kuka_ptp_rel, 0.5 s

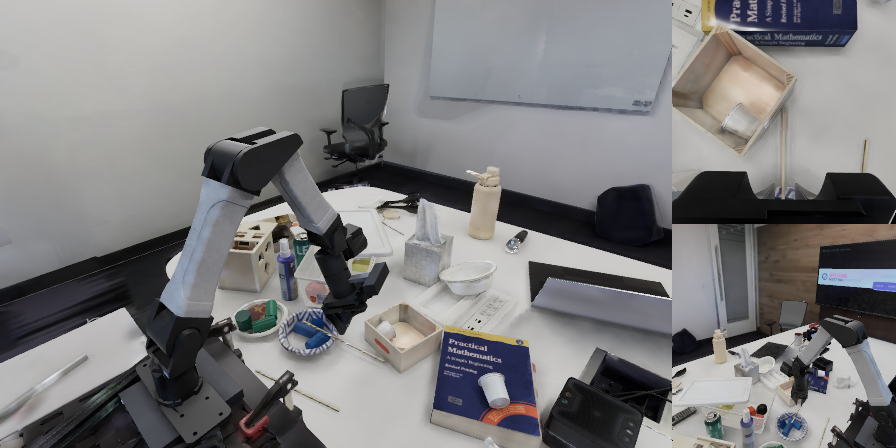R joints 1 124 64 -23 21 68, 357 -14 80, 12 -36 -93, -93 -37 2, 24. Camera -105 -469 663, 63 63 -44, 69 -72 -4

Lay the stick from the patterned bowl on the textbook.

PTP_REL {A1 0.08, A2 3.67, A3 -0.29, A4 3.43, A5 0.17, A6 0.08}
GRIP(23.5)
